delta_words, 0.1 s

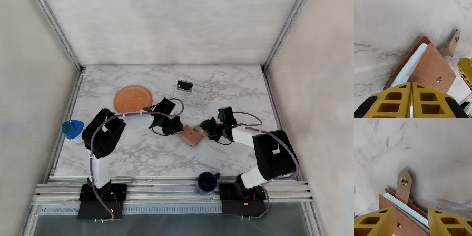R 137 922 471, -54 75 38, 57 66 -49, 31. L 28 923 465, 61 79 7, 78 -61 10, 0. Camera 954, 1 86 51, 100 -1 0

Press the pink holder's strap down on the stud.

R down 3 away 13 tipaway 3 cw 2 close 1 L down 2 near 11 cw 2 tipright 1
